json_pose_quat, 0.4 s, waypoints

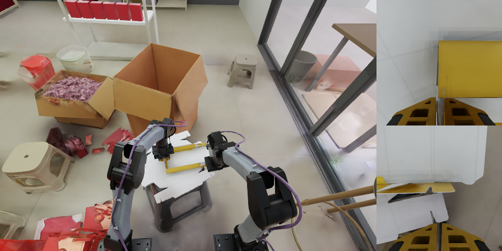R 320 -157 553, 23 4 -97, 18 -98 0, 0. L 385 88 526, -7 -1 -100, 17 -98 -1, 3. Camera -65 -1 1345, 63 -4 -77, -5 -100 2
{"right": {"position": [0.320, -0.157, 0.553], "rotation": [0.011, -0.989, -0.088, -0.116], "gripper": 0.000}, "left": {"position": [0.385, 0.088, 0.526], "rotation": [0.000, -0.996, -0.087, 0.034], "gripper": 0.003}}

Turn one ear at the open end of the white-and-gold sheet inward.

{"right": {"position": [0.351, -0.162, 0.528], "rotation": [0.006, -0.992, -0.073, -0.101]}, "left": {"gripper": 0.000}}
